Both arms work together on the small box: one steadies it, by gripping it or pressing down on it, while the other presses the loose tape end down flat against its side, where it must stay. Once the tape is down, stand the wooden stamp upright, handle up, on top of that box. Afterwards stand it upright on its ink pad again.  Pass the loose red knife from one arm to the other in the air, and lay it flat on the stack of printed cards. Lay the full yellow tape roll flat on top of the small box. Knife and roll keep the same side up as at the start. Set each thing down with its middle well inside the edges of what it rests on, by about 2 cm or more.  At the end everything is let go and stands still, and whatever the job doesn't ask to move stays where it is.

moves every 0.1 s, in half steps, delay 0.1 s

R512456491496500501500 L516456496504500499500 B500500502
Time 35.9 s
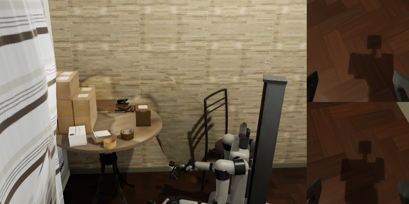C520 R532857762437568536532480593089e639802713 L485857633428567516536516592089e599803600

R527416482491500503500 L530412495508498497500
R534392481491500505500 L534388488510498498500
R538400482491500503500 L537396484508498497500
R540406475488500502500 L542402487507498495500
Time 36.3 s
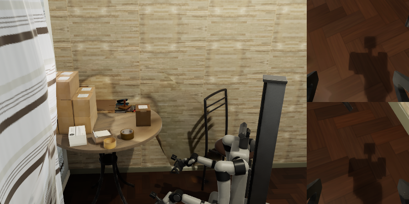C520 R536838759434567534533486593089e644803713 L491839632429567519536512593089e602804597

R538404476488500502500 L542400491509498497500
R534400477491500503500 L536396489510498498500
R530400476489498504500 L535396492509498497500
R525400476489498504500 L530394495509498497500
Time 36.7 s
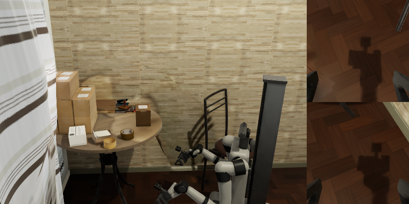C520 R545815755433568530535493594089e646803713 L500816628431569521534506594089e603804595

R520396478489498506500 L523388500512500498500
R510384481494498506500 L513380502509500501500
R506386487496496508500 L508382504507504508500
R508428497499500498500e494446524 L505420496500500500500e482446481
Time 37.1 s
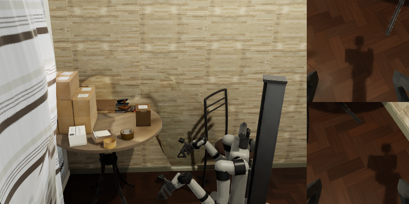C520 R548797751430567525534501594089e642801715 L504798628431568526535499594089e599801596

R506424504503498501500 L499414492500500506500
R502450495498500494500 L501442504499498496500
R501428496501496502500 L501422502503502503500
R502444495498500494500 L501442502502500499500
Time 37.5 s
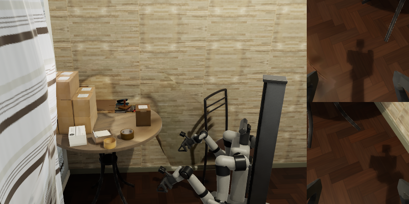C520 R548783752429566526534499594089e641790718 L504783627430566526535501594089e597791593

R502468493495500493500 L503464501499498492500
R501444496497498499500 L499440503500500500500
R503454497498500494500 L500446500499498496500
R501428497501496502500 L498420501501502504500
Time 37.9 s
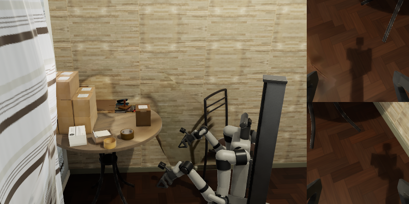C520 R549774752430566525534500594089e642780718 L505775627430567525535501594089e597781593

R501444496499500496500 L500438500501498496500
R499422498501498502500 L498420501503502503500
R501442496498502494500 L499438503502500499500
R501468497497502492500 L499462503498496494500
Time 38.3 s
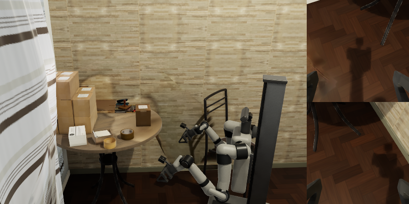C520 R549763752429566525534500594089e642770718 L505763627430566526535500594089e597771593

R502444499499498498500 L499438503500500500500
R501450496497500497500 L501444504501498496500
R499426498501498502500 L497420499503502503500
R500444494498500494500 L501438502501498496500
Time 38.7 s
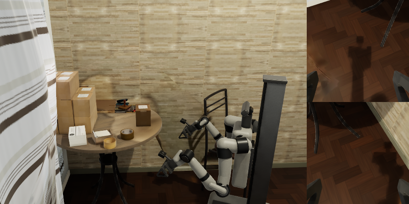C520 R549754752430566526534500594089e642760718 L505755627430567526535500594089e597761594

R501424497501496502500 L498420501501502504500
R503442497498502494500 L499438503500500500500
R501466497498502494500 L501462504500496494500
R499444498499498498500 L498438501502500499500
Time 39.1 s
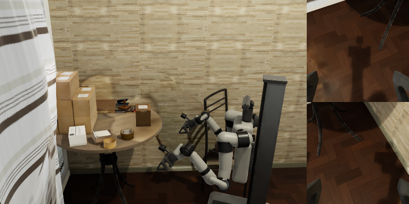C520 R549743752429566526534499594089e642750718 L504744627430567525534501594089e597751593

R501450497498500494500 L501446504501498496500
R500426500501498502500 L498420501501502504500
R501444496497500497500 L501438504499498496500
R499424498501496502500 L498418501503502503500
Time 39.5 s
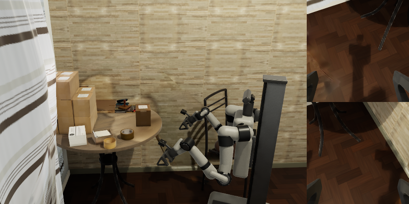C520 R549734751429566525534500594089e642741718 L505734627430567526535501594089e597741594

R501442497498502494500 L498438501502500499500
R502466499498502494500 L499460503498496494500
R502442499499500498500 L499438503500500500500
R501450496498500494500 L501446502501498496500
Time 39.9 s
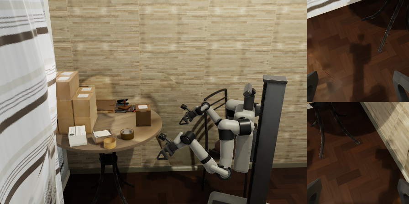C520 R549725752430566526534500594089e641732718 L505726627430567525534501594089e597732594

R500426500501498502500 L497422499503502503500
R501442497499500496500 L501438504501498496500
R499422498501496502500 L499420503503502503500
R501442497498502494500 L499438504500500500500
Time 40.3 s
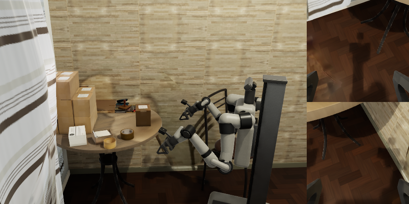C520 R549713751429566525533501594089e642720718 L505714627430567526535500594089e597721594

R501466497498502494500 L501460502498498494500
R502442499499500498500 L498438501500500500500
R501450496498500494500 L500446500501498496500
R500426500501498502500 L497422499501502504500
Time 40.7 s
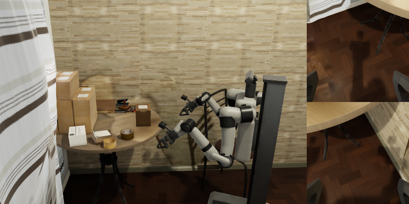C520 R549704752430566525534500594089e642710718 L505705627430567526535500594089e597711594

R501442497499500496500 L500436500499498496500
R500422500501496502500 L498420501501502504500
R501444497499500498500 L499438503502500499500
R502466499498504494500 L499460503500496494500
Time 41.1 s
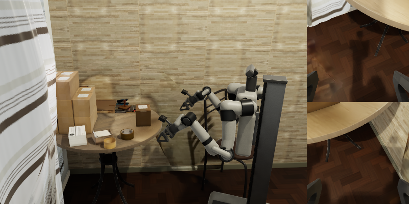C520 R549694752429566525533500594089e642702718 L505695628430567526536500593089e597702593

R499442498499500498500 L498436501500498500500
R501450496498500494500 L501446502501498496500
R502426499501496502500 L497420499501502504500
R501442497499500496500 L500438500499498496500
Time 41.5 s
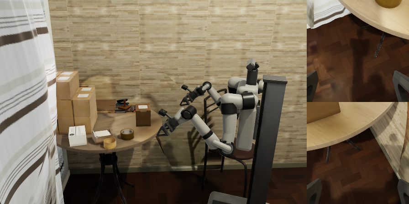C520 R549684752429566525534500594089e641690718 L505685628431567526535500594089e597691594

R500424500501496502500 L497420499501502504500
R499444496499498498500 L498438501500498500500
R501466496497502492500 L501460502498496494500
R501488496497502492500 L501482502500496494500
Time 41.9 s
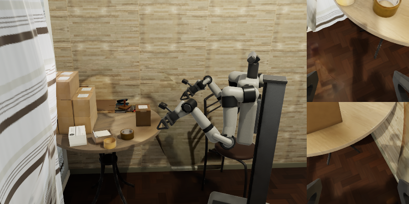C520 R549674752429566525533500594089e642682718 L505675627430567526535501594089e597682593

L500492500
R502506499
R504510499
R503510497
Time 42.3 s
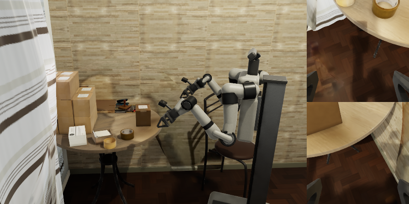C520 R549672752430567526534500594089e641678718 L505673628431568525535500594089e597678594

R501504497
hold
hold
hold
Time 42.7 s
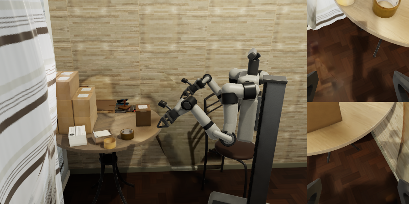C520 R549673751431568525534500594089e641678718 L505674628431568525534500594089e597679594

hold
B505500500
B510499500
B515499500
B518498500
B519498500
B519497500
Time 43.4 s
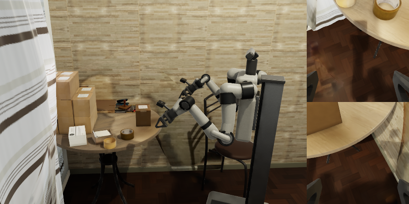C520 R545673753431568525534500594089e638678719 L501674629431568525534500594089e594679596

B519497500
B519497500
B519497500
B519497500
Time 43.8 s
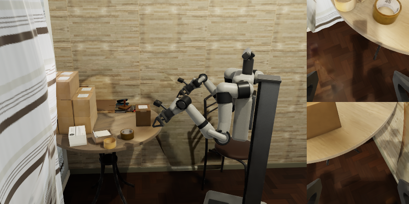C520 R541673755431568525534500594089e634678721 L497674631431568525534500594089e589679598

B519497500
B520497500
B520497500
B520497500
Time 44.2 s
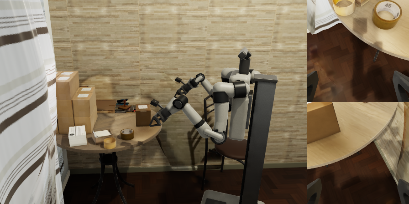C520 R537673757431568525534500594089e630678723 L493674633431568525534500594089e585679600

B519497500
B519497500
B519497500
B519497500
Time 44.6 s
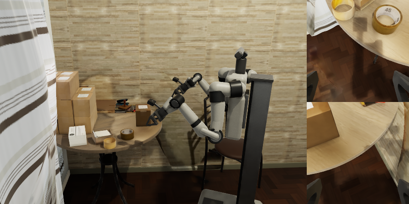C520 R532673759431568525534500594089e624678726 L488674636431568525534500594089e580679602

B519497500
B519497500
B519497500
B519498500
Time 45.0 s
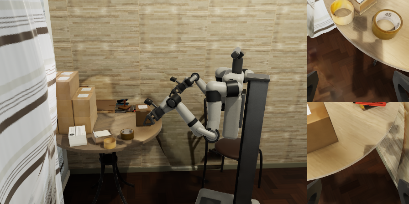C520 R527673761431568525534500594089e620678728 L483674638431568525534500594089e576679604

B519498500
B519497500
B519497500
B520497500
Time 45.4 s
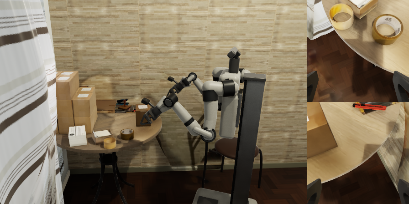C520 R523673763431568525534500594089e616678729 L479674640431568525534500594089e572679606

B520497500
B520497500
B519497500
B519497500
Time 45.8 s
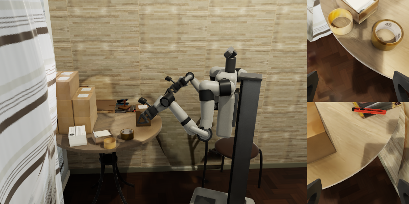C520 R519673765431568525534500594089e611678732 L474674642431568525534500594089e567679608

B519497500
B519497500
B519497500
B519497500
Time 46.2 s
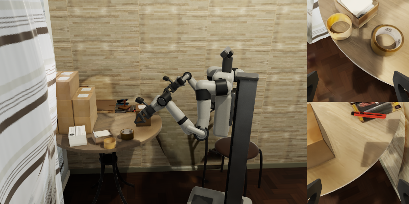C520 R513673768431568525534500594089e606678734 L469674644431568525534500594089e562679611

B519497500
B519497500
B519497500
B519497500
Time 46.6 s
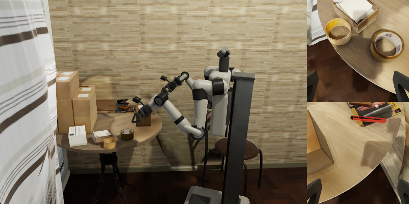C520 R509673770431568525534500594089e602678736 L465674646431568525534500594089e558679613

B519497500
B520497500
B520497500
B520497500
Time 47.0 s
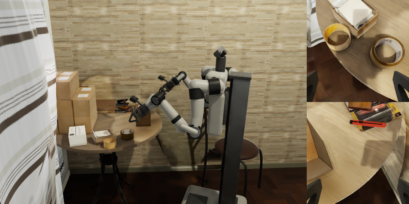C520 R504673772431568525534500594089e597678738 L460674649431568525534500594089e553679615

B519498500
B519498500
B519497500
B519497500
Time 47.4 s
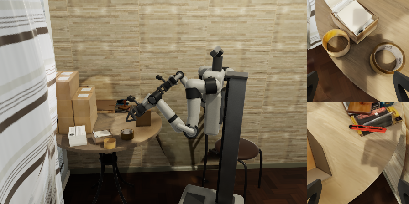C520 R500673774431568525534500594089e593678741 L456674651431568525534500594089e548679617

B519497500
B519497500
B519497500
B519497500
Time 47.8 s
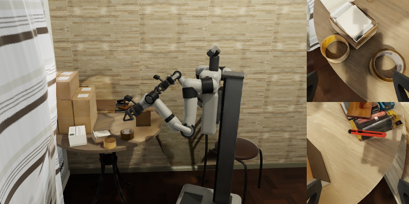C520 R496673776431568525534500594089e589678742 L452674653431568525534500594089e545679619

B519497500
B519497500
B519497500
B520497500
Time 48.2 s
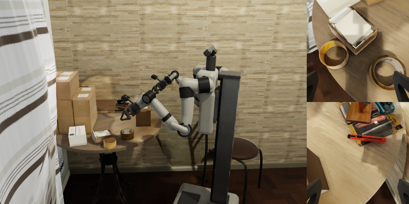C520 R491673779431568525534500594089e584678745 L447674655431568525534500594089e539679622

B520497500
B520497500
B519497500
B519497500
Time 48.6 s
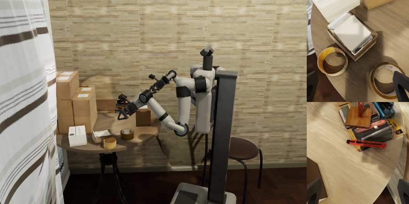C520 R487673781431568525534500594089e580678747 L443674657431568525534500594089e535679624

B519497500
B519497500
B519497500
B519497500
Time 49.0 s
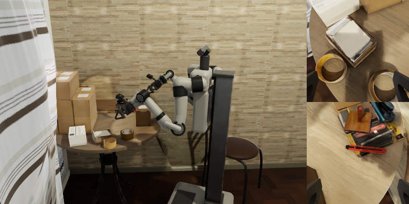C520 R482673783431568525534500594089e575678749 L438674659431568525534500594089e530679626

B519497500
B519497500
B519498500
B519498500
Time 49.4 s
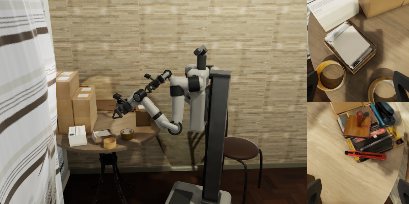C520 R477673785431568525534500594089e570678751 L433674661431568525534500594089e526679628

B519498500
B520497500
B520497500
B520497500
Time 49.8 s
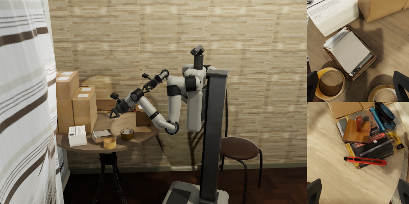C520 R473673787431568525534500594089e566678753 L429674663431568525534500594089e521679630

B519497500
B519497500
B519497500
B519497500
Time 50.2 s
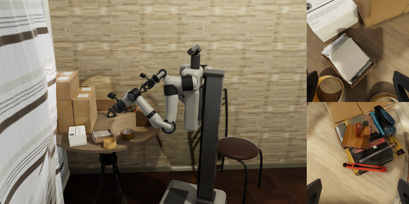C520 R469673789431568525534500594089e562678755 L425674665431568525534500594089e517679632

B514497500
B510498500
B505499500
hold
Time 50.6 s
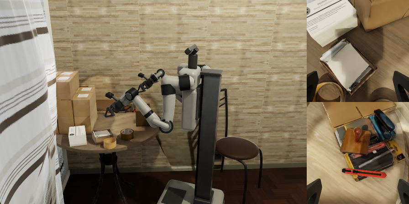C520 R465673791431568525534500594089e558678757 L421674667431568525534500594089e514679634

hold
hold
R502498487500484500461 L517498513500510500460
R504498471500468500461 L533496526500520500460
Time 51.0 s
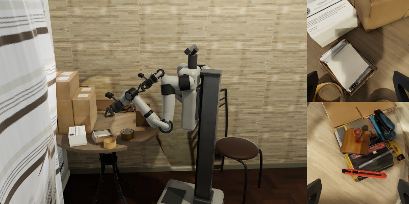C520 R465673790430568524532500595082e559677758 L421674667431568525535500594082e514678633

R509496465502462499475 L545498537499528498460
R509494467504462499500 L547498536499528498460
R506496464504460499500 L546498534500526500462
R510494464503460497500 L545498530497528497478
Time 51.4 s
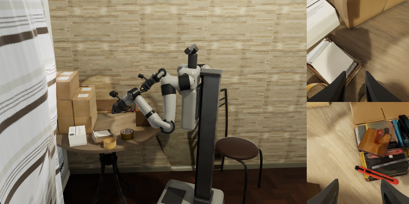C520 R465674783426567503504500600049e571667770 L429674675437568539552499586002e517672621

R510492480502476495500 L533494516496516499500
R510494481503476497500e543392536 L533492516494514500500
R508492469501466497500e542378540 L544494527497520499500
R513496466502460495500 L549492529496526499500e490346419
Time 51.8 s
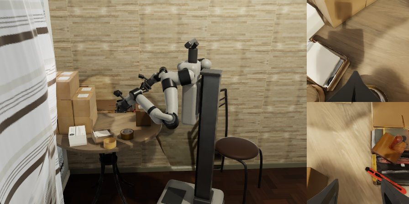C520 R466673777427567488482498598049e581649779 L436674680443567547562499578000e518652605

R511494466502460495500 L549492525493526498500
R513494466502460495500 L551492528497528497500e437316442
R512490468503462497500e501436533 L545488531497526499500e426318459
R509492467502462499500 L536486517492526503500
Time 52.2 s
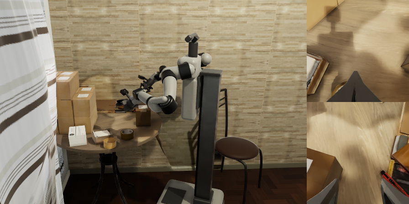C520 R467672769434569469456498590049e584632785 L448675688454569556576498565000e512625594

R509500467501460497500 L526482520496524506500
R507498468504460499500 L537490531498526501500e475448503
R506492468504460499500 L547492536499528498500e479454506
R506492468502460499500 L529480532499526504500
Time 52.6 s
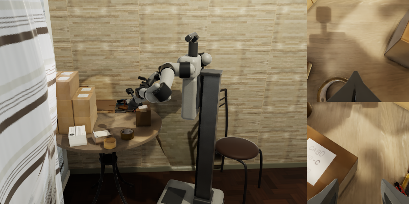C520 R469673761447570452432499574049e582624789 L456674693465570562586498551000e506611593

R504492471502462499500 L528484530499524504500
R504492471503462501500e475478513 L546496534499526498500e488482507
R504490469503460501500e474486511 L550494537501528497500e486484509
R502490471503460501500 L534484535501526504500
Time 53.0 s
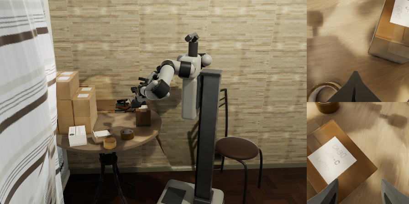C520 R471673755460571441417499555049e578621790 L463674698474571566593499537000e504608594

R500488470503462501500 L531486533501524504500
R501494468500460500500 L549496535499526498500
R500496470500460500500 L550494537501528497500e484496514
R498504477501462502500 L538496535500528500500e482494515
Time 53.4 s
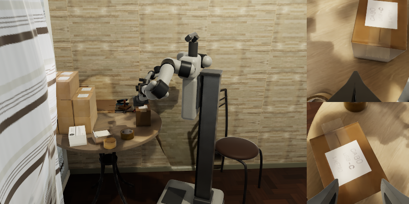C520 R473673749481572433404500527049e572623790 L472673705487571570598500518000e503609596

R500508477501460502500 L526500531501526502500
R501516485500462500500 L515510529501524502500
R498516488500468500500 L515522524499520498500
R495512493501476502500 L508522516499516498500e481500518
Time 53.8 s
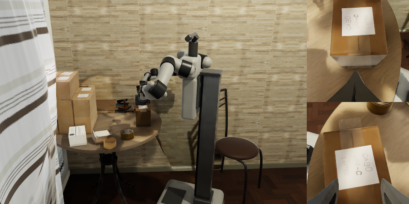C520 R473677746499572431400500501049e565627788 L475675710498571571600501503000e500610599

R497508492501480502500e472496504 L507516514499512498500e481488518
R498506494500484500500e475486507 L498508511500510500500
R497502499500488500500 L491502512501510502500
R497500499501488502500 L502508510500510500500
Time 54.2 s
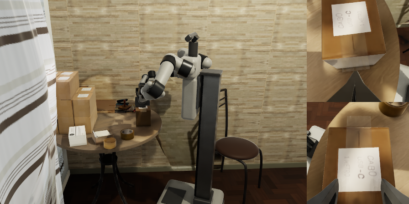C520 R473679745506572431400500490049e560627786 L476679712504571570600499495000e498611602

R499504498503488501500 L501508508500508500500
R501508496502488499500e477484506 L502508510502508499500e485492512
R501506496500490500500e477478508 L503508508502508499500e485488512
R496496501
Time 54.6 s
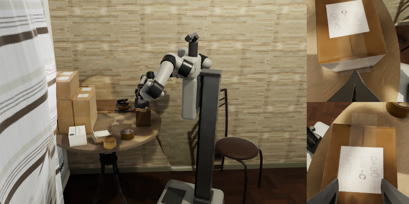C520 R475683744513572432402501482049e557626786 L477682713507571570600499491000e497611603

R491490503 L498492505
R496492499 L501494502
R497494499 L501496502
R497494499
